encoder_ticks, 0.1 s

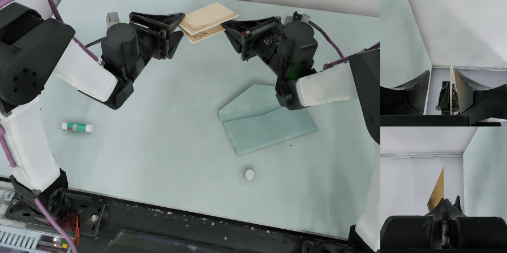R joints 28 118 58 58 -13 90, 452 14 174, 76 65 -3, -2 -2 -100, 1. L joints -19 106 36 66 -5 -89, 444 131 158, 97 -24 -6, 6 -3 100, 45. Camera -126 -5 689, 49 9 -87, 18 -98 0
2365,3390,2704,2709,1902,3073,1,1832,3257,2455,2803,1987,1033,45

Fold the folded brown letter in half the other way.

2365,3390,2704,2709,1902,3072,0,1829,3240,2448,2823,1989,1032,33
